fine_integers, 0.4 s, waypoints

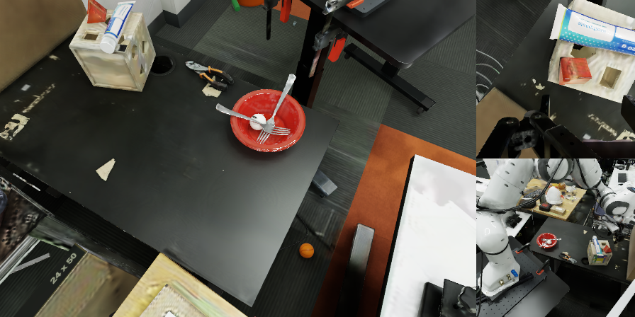R 594 -330 263, 0 0 -100, 52 85 0, 74. Camera 766 409 653, -30 -35 -89, -76 66 0
59358,-32987,26347,-8513,-30214,-40,7412

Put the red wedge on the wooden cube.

done
